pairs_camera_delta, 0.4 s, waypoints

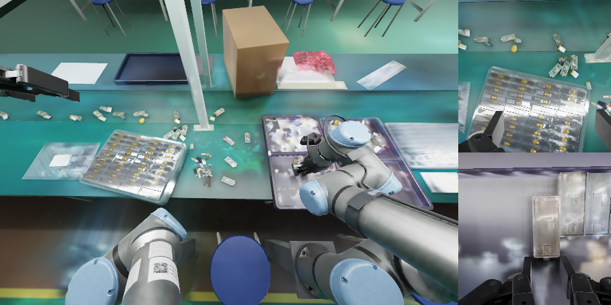R 314 91 653, 0 45 89, 100 -2 1, 30. L -371 -119 321, -2 -3 100, 100 0 2, 88. Camera 640, 0 -45 -89

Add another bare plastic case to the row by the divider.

R: position x=+0 y=-11 z=+5 rotation rx=+0.0 ry=-0.1 rz=-0.1 grip=-18 | L: grip=+1
